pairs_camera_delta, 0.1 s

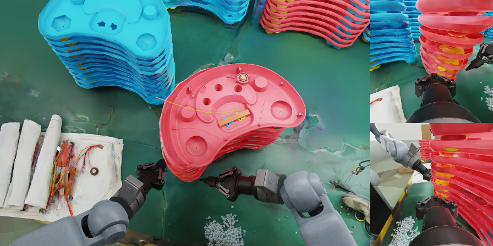R 51 167 1033, -79 1 61, 25 -91 34, 0. L -54 109 1092, 44 -44 78, 83 53 -17, 0. Camera 1139, 0 -33 -94

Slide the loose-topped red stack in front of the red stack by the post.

R: position x=-10 y=-3 z=-1 rotation rx=+0.0 ry=+0.3 rz=+1.0 | L: position x=+4 y=+0 z=-8 rotation rx=+0.1 ry=+0.1 rz=+0.1
